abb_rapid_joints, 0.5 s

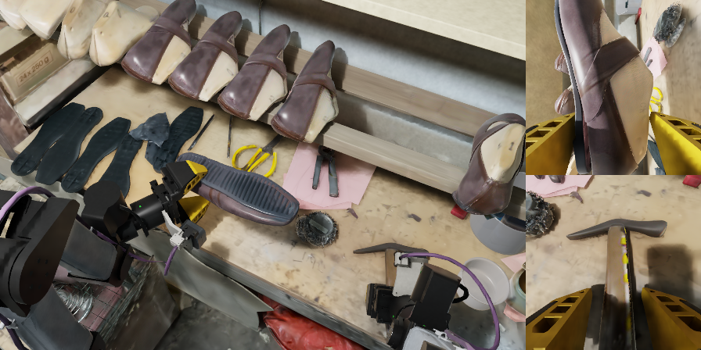R joints -11 79 17 11 -12 -14, 288 -255 19, 65 7 -76, 11 -99 0, 58. L joints 5 96 17 77 49 92, 347 135 161, 72 -69 -2, 0 2 -100, 85. Camera -78 -79 814, 59 14 -80, 24 -97 1
T_ROB_R: MoveAbsJ [-11.3,79.2,17.1,11.3,-11.7,-13.5], vmax, fine, tool0;
T_ROB_R: g_MoveTo 58.4;
T_ROB_L: MoveAbsJ [4.6,95.6,17.3,76.8,48.6,92.1], vmax, fine, tool0;
T_ROB_L: g_MoveTo 84.7;

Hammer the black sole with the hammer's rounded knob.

T_ROB_R: MoveAbsJ [-11.7,79.8,17.1,11.7,-12.3,-14.1], vmax, fine, tool0;
T_ROB_R: g_MoveTo 40.2;
T_ROB_L: g_MoveTo 44.1;
